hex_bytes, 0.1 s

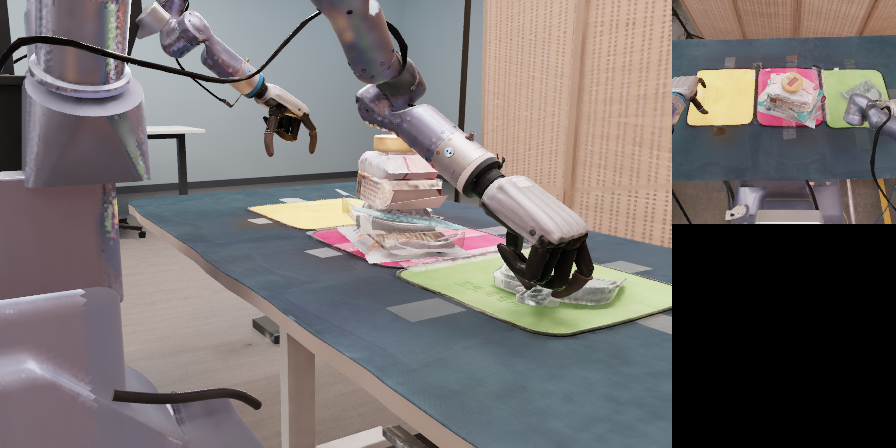R 243 220 675, 38 83 41, 74 0 -67, 18, tips -33 95 110, -53 115 132, -60 81 103, -62 71 73, -74 69 56. L -95 109 1281, 24 94 -24, 72 0 70, 97, tips 4 60 143, 14 147 150, 30 78 108, 41 74 87, 54 72 71. Camera 246, 0 20 98, 100 0 0

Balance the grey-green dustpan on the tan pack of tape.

84380579E800800800FFF800800800800800800800800800800800800800800800800800800800800800000800800800800800800800800800800800800800800800
